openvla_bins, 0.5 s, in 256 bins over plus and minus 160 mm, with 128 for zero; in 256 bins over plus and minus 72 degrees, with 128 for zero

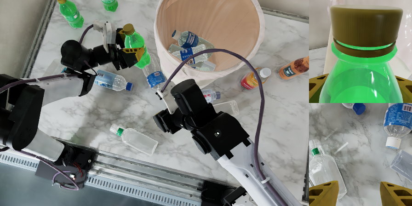R 32 26 604, -44 -10 89, 77 -56 32, 45. L -45 -181 599, 96 -29 -5, 23 85 -48, 56. Camera 759, 0 -16 -99

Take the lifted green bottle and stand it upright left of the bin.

93 105 164 140 181 133 121 99 54 177 148 116 128 139
